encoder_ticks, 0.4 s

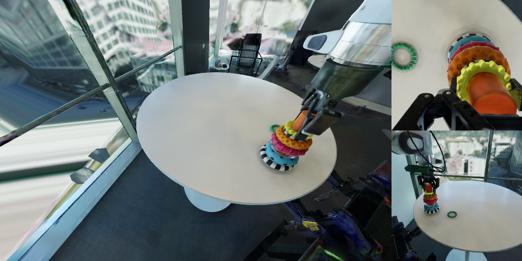R joints 14 -9 1 -148 1 137 -17, 414 110 144, -3 -1 -100, -53 85 1, 66. Camera 346 470 378, 60 -34 -72, -48 -88 1
2203,1942,2062,369,2060,3603,1852,66

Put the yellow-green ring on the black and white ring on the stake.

2203,1950,2062,361,2060,3624,1852,26
